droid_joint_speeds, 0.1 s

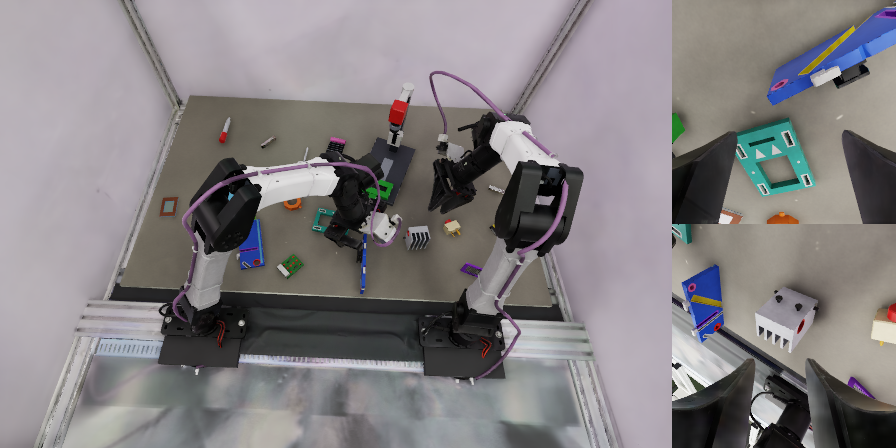R joints -4 106 85 -75 -30 -18, 291 -253 120, -8 51 -86, 17 -84 -51, 41. L joints -52 117 90 -53 18 67, 241 -37 60, -15 -33 -93, -86 50 -4, 87. Camera -192 -1 869, 49 1 -87, 4 -100 2

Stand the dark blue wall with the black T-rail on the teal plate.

[-0.01, 0.29, 0.30, -0.34, -0.40, 0.28, 0.54, -0.30, -0.06, 0.22, -0.41, -0.21, 0.36, 0.00]
